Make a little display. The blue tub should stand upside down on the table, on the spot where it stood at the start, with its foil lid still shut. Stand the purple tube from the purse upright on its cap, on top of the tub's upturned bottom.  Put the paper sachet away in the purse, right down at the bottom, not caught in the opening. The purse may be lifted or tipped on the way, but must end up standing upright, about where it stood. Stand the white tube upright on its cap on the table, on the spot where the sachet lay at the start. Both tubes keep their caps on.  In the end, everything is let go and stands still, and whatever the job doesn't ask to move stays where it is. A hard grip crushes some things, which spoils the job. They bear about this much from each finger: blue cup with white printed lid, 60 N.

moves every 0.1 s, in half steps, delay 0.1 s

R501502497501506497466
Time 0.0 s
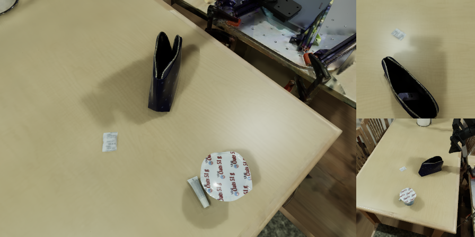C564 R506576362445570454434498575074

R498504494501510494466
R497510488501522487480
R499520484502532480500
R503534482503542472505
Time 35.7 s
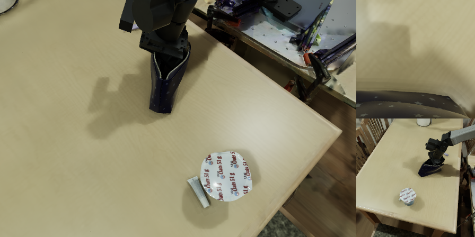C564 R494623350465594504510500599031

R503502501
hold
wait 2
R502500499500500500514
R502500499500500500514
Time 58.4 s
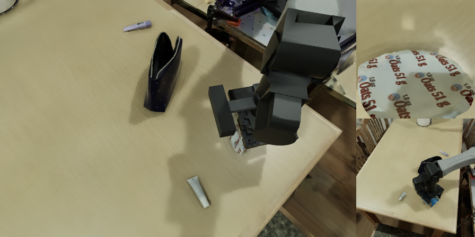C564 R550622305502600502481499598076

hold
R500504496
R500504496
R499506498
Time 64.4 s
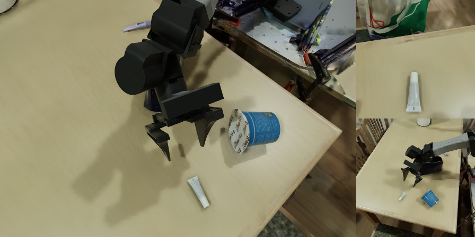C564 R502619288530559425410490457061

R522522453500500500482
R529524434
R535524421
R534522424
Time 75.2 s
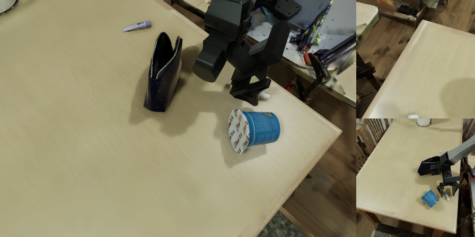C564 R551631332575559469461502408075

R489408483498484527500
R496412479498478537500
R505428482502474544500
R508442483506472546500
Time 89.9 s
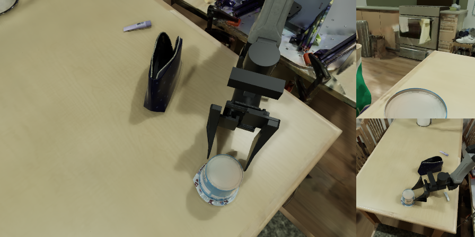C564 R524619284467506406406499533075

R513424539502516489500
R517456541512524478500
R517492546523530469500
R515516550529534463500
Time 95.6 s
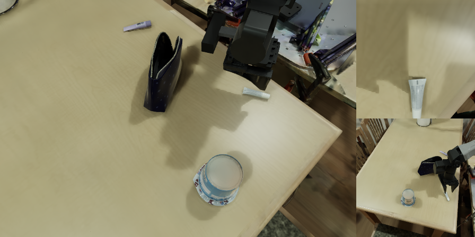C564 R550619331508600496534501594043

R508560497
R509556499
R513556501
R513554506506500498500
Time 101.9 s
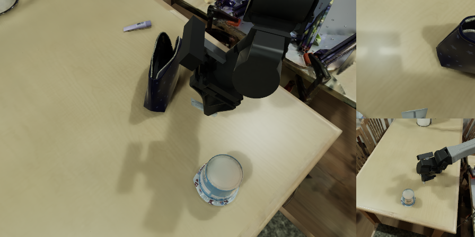C564 R511611307438578493507515599015

R401520468507500541500
R397520468507500541500
R402520470506500539500
R399522472507500541500
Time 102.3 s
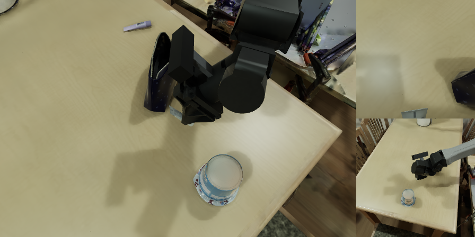C564 R500612303427568493504514599015

R397522473508500542500
R402520472507500541500
R400520473505502542500
R398520474506502543500
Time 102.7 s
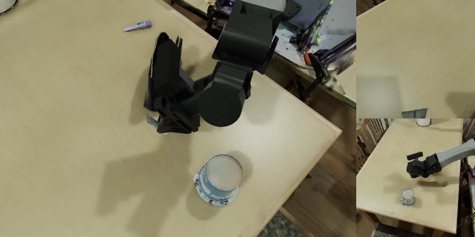C564 R485614299415552494500511599015

R404518476505502542500
R402520479506504543500
R399520483507504545500
R419516488505504537500
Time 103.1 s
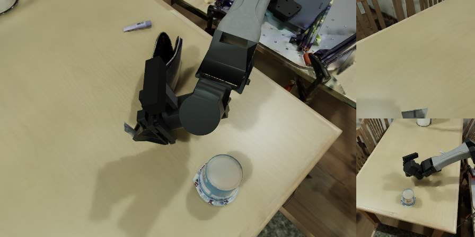C564 R472617295406534495498508600015

R422522504509508537500
R427522516513512539500
R441520516509512532500
R451532524510514527500
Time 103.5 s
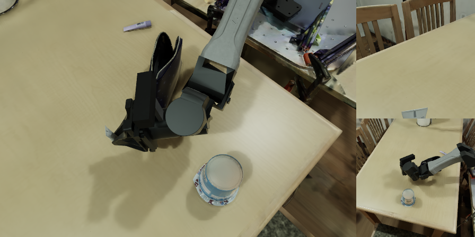C564 R462619295402518499500503600015

R462534529511514524500
R469532527508512521500
R477538524507510515500
R484540520505508508500
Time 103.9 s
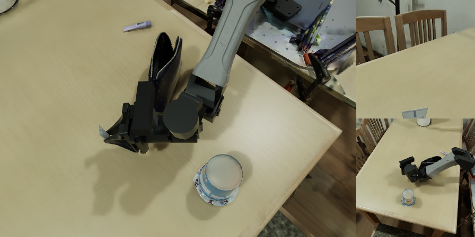C564 R458622298400509504504499600015

R488540515504506507500
R489538512503504505500
R491542513
R493544511
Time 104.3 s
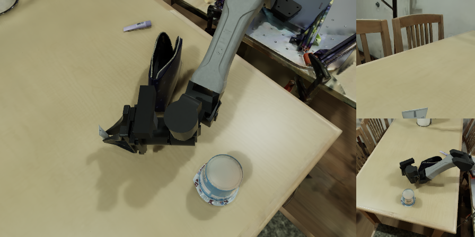C564 R457624298400506505505499600015

R493548511
R493550511
R494546513
R494540513
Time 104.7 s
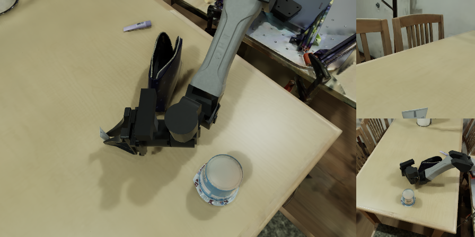C564 R457626298400505505505499600015

R494534513
R494534513
R494534513
R494534513
R494532513
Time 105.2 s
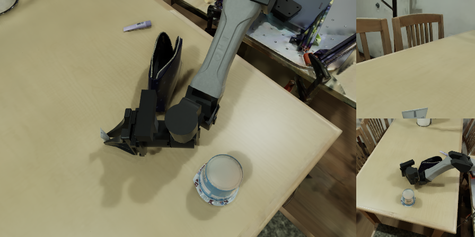C564 R457628299400505505505499600015

R496522509
R499510506
R500510504
R502510503
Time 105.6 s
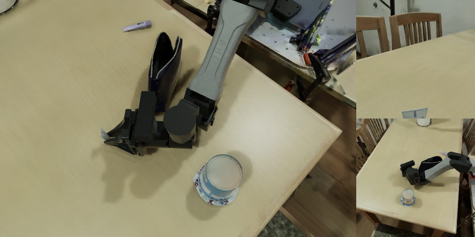C564 R456629299400505506506499600015

R502510503
R502510503
R502510503
R502510503
R502510503
R502510503
R502508503
R502508503
R502508503
R501508502
R501508502
R501508502
R501508502
R501508502
R501504502502500499529
R500500500500500500529
R500498500500500500520
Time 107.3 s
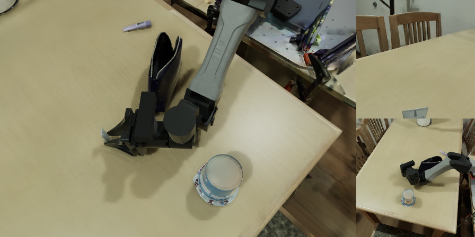C564 R456632300400506507506496600044

R498482494
R497470492493500504500
R497470492493500504500
R514466491493500504500
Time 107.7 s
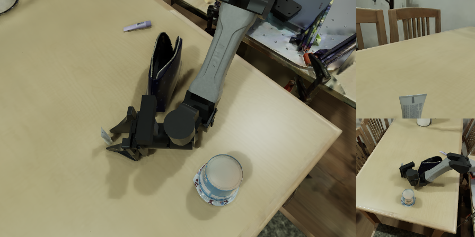C564 R456633301400506507506496600042

R530462491493500504500
R555450489493500500500
R573436489497500495500
R571434481497498495500
R563406469489494490500
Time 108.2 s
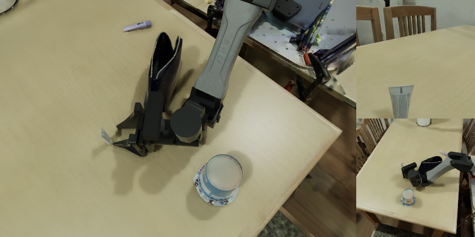C564 R462633303401508509508493599043

R549376469483492487500
R524334475477490482500
R507342477474492488500
R496332474470488486500
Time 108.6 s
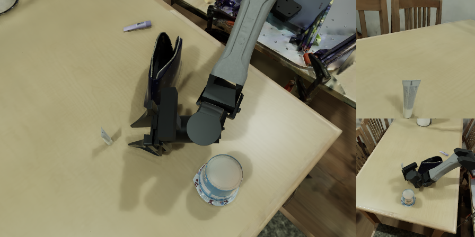C564 R471621301402518506504491600043

R491342489473484477500
R491342508477480467500
R494352535478482462500
R497364552477484460500
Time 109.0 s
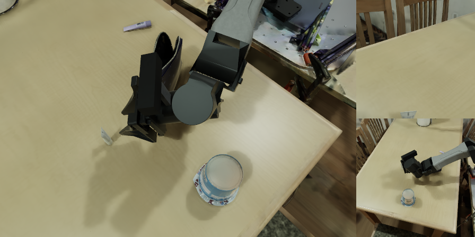C564 R469609302405530501499494600043

R505392549480486465500
R510424553485486465500
R515442554486486464500
R519446559487486465500
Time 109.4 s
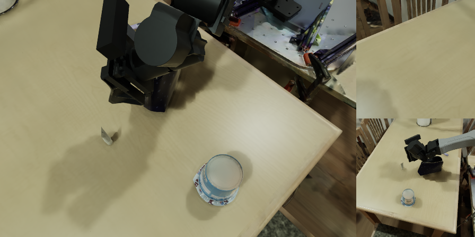C564 R466600315414550498495496600043

R515442569486488466500
R516444573485490469500
R516448573485490469500
R516452544486490478500
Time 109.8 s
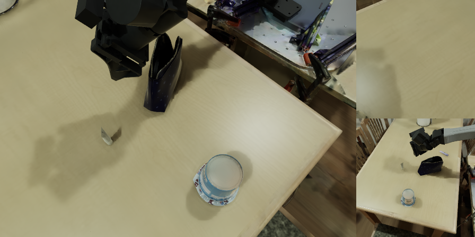C564 R465599330425566498494497600043

R518458543489488479500
R518462548488488477500
R518460562490486473500
R515452545488490484500
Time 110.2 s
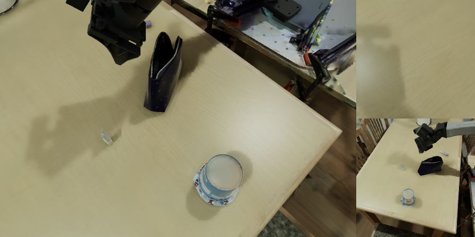C564 R466601339435576498492496600043

R511452550488490484500
R515458550488488481500
R516464559489488476500
R515460538490490485500
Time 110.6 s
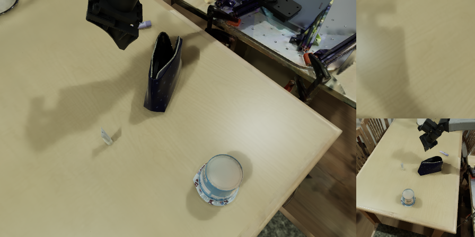C564 R467603352448586498490496599043

R511462543490490485500
R511464543490488485500
R510470553490488480500
R504466536488490489500
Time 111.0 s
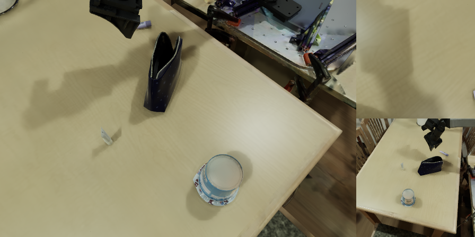C564 R469606363461592499488496599043

R500474540490492488500
R499484539491490486500
R501494547493488481500
R498492530491490486500
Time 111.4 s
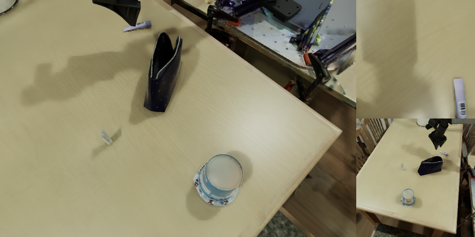C564 R470607374473596499487497599043

R499498539493490485500
R499498539493490485500
R496498538493490485500
R492498536494492487500
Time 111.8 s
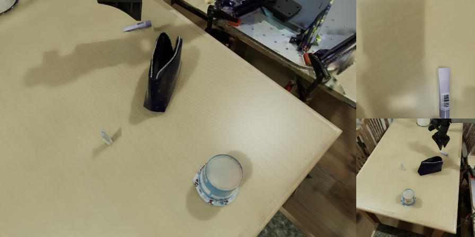C564 R472612384487599501485497599043

R490494530495492492500
R490488518493492497500
R489484509493492500500
R484482505492494503500
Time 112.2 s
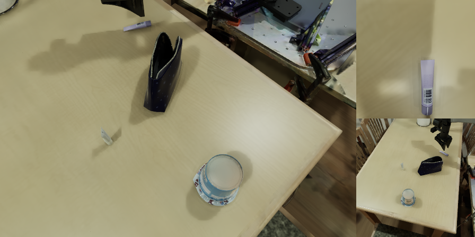C564 R473615391497600503482497598043

R482482502493496504500
R479482501492498505500
R481482500492498505500
R478482500493498507500
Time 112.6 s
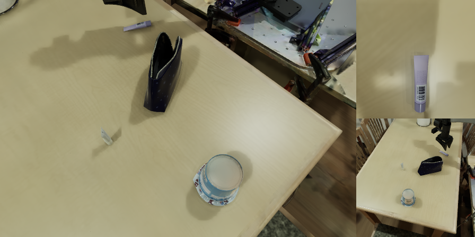C564 R474616394501600503481497598043

R478482500493498507500
R479480492492498510500
R476480489493498511500
R477478486491498513500
